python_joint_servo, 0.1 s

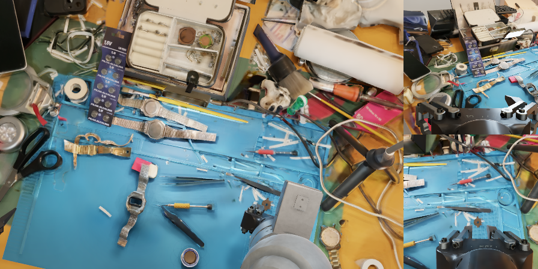R joints 25 51 -82 114 143 -5 66, 423 -96 40, 30 1 -96, 4 -100 0, 26. L joints 108 -79 -73 -135 -14 34 45, 306 324 124, 79 -24 -57, -29 -96 0, 103. Camera 355 0 770, 21 7 -98, 34 -94 0
right.servo_j([0.444, 0.899, -1.429, 1.988, 2.502, -0.095, 1.159])
right.gripper.move(0.026)
left.servo_j([1.887, -1.384, -1.268, -2.362, -0.240, 0.597, 0.785])
left.gripper.move(0.103)

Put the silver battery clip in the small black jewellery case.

right.servo_j([0.434, 0.905, -1.435, 1.974, 2.490, -0.094, 1.147])
right.gripper.move(0.025)
